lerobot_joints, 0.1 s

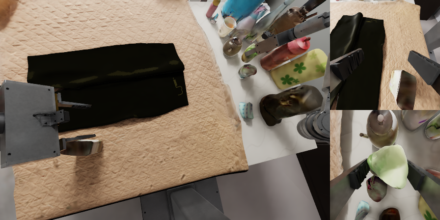R joints 151 -98 -37 -63 -46 90 -41, 675 -356 103, 22 9 -97, 29 -96 -2, 58. L joints 56 41 -66 -106 -84 84 35, 437 362 191, 1 -71 -71, -100 -6 5, 81. Camera 356 238 646, 17 -22 -96, -18 -97 19
{"right_j1.pos": 151.5, "right_j2.pos": -97.9, "right_j3.pos": -37.1, "right_j4.pos": -63.2, "right_j5.pos": -45.8, "right_j6.pos": 89.8, "right_j7.pos": -41.3, "right_grip.pos": 60, "left_j1.pos": 56.2, "left_j2.pos": 41.5, "left_j3.pos": -66.2, "left_j4.pos": -105.5, "left_j5.pos": -83.9, "left_j6.pos": 84.0, "left_j7.pos": 34.6, "left_grip.pos": 84}

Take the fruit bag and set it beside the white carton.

{"right_j1.pos": 151.7, "right_j2.pos": -100.0, "right_j3.pos": -40.1, "right_j4.pos": -67.0, "right_j5.pos": -42.1, "right_j6.pos": 95.7, "right_j7.pos": -38.3, "right_grip.pos": 53, "left_j1.pos": 51.3, "left_j2.pos": 49.5, "left_j3.pos": -61.6, "left_j4.pos": -105.7, "left_j5.pos": -77.0, "left_j6.pos": 85.1, "left_j7.pos": 25.8, "left_grip.pos": 83}
